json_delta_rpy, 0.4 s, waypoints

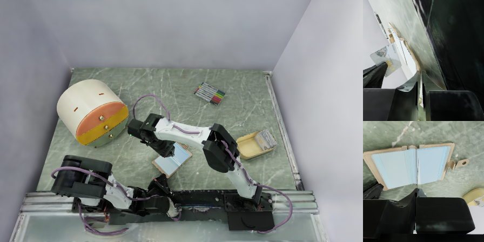R 193 17 69, 18 -19 -97, 72 -64 26, 1. L 105 44 11, 64 -55 -54, -39 37 -84, 3. Camera -180 10 948, 52 -4 -85, -1 -100 4

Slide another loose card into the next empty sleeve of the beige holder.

{"right": {"position": {"x": 7.2, "y": -8.4, "z": 8.8}, "rotation": {"roll": -0.1, "pitch": -0.5, "yaw": -0.7}, "grip": 0.00}, "left": {"position": {"x": 0.3, "y": 0.1, "z": 0.1}, "rotation": {"roll": 0.0, "pitch": 0.0, "yaw": 0.1}, "grip": 0.00}}
